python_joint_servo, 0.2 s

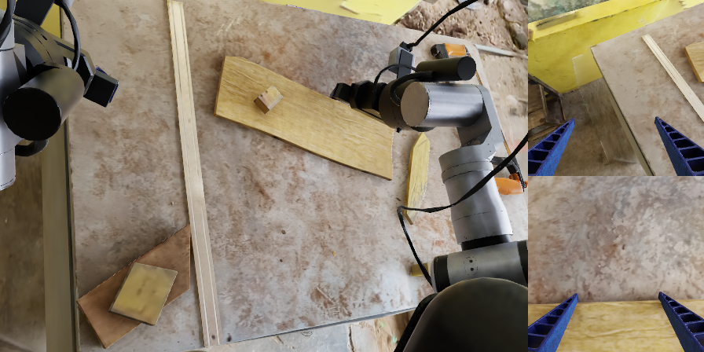R joints -76 -34 42 -41 -53 63 -69, 643 -227 15, 53 1 -85, 1 -100 -1, 103. L joints -44 113 -43 -140 55 42 20, 408 303 158, 71 -7 -71, -9 -100 0, 103. Camera 70 238 706, 42 -36 -83, 16 -88 46
right.servo_j([-1.321, -0.586, 0.736, -0.722, -0.922, 1.091, -1.204])
right.gripper.move(0.103)
left.servo_j([-0.772, 1.981, -0.759, -2.438, 0.952, 0.740, 0.347])
left.gripper.move(0.103)

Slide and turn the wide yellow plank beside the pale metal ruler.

right.servo_j([-1.338, -0.613, 0.736, -0.740, -0.949, 1.253, -1.118])
